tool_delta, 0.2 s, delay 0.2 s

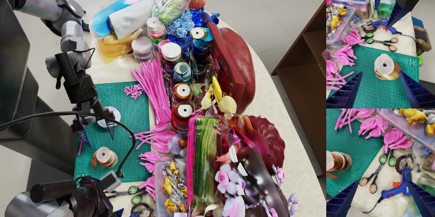R -173 763 60, 32 91 26, 64 0 -77, 100. L -230 752 240, 25 64 -72, -94 0 -33, 79. Camera 886, -2 90 44, 100 2 0

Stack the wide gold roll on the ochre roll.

R500500500500500500501 L476476455500499500519
